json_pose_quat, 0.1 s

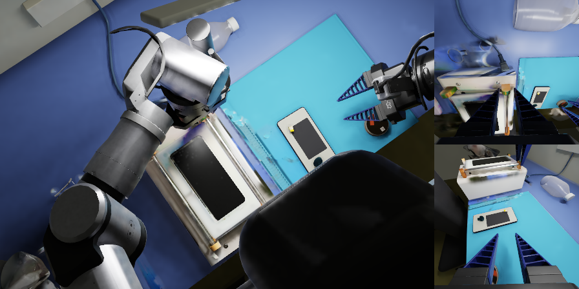R 206 -308 66, 26 80 -54, 95 -31 0, 40. L 353 -56 117, -4 -5 -100, 0 -100 5, 34. Camera 159 48 1162, 12 -9 -99, -58 -82 0
{"right": {"position": [0.206, -0.308, 0.066], "rotation": [0.280, -0.710, -0.518, -0.386], "gripper": 0.040}, "left": {"position": [0.353, -0.056, 0.117], "rotation": [0.024, 0.999, 0.002, -0.021], "gripper": 0.034}}

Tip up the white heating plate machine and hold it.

{"left": {"position": [0.351, -0.055, 0.110], "rotation": [0.011, 1.000, 0.002, -0.019], "gripper": 0.030}}
